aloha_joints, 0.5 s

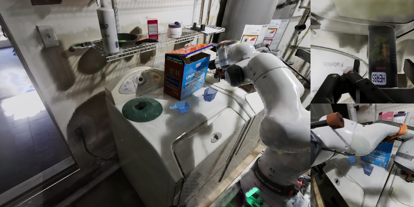R joints -30 69 -24 -49 95 121 -102, 772 -482 63, 84 24 -49, -27 96 0, 72. Camera 13 518 566, 65 -48 -58, -59 -81 1
[-0.528, 1.199, -0.425, -0.856, 1.650, 2.120, -1.773, 0.82]

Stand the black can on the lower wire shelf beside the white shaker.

[-0.530, 1.199, -0.426, -0.852, 1.646, 2.110, -1.774, 0.09]
